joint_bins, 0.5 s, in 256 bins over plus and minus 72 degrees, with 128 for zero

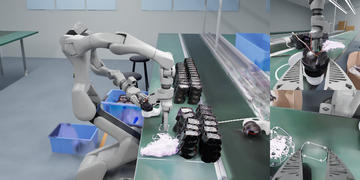R joints 25 -29 -143 -61 -35 63 14, 550 -279 13, 0 0 -100, -14 99 0, 85. L joints 94 42 38 -136 -26 22 5, 427 -116 80, 64 -73 -24, -75 -66 0, 87. Camera 530 -1766 776, -10 93 -34, 99 10 0

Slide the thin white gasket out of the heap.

128 128 128 128 128 129 127 161 128 128 128 128 128 128 128 177
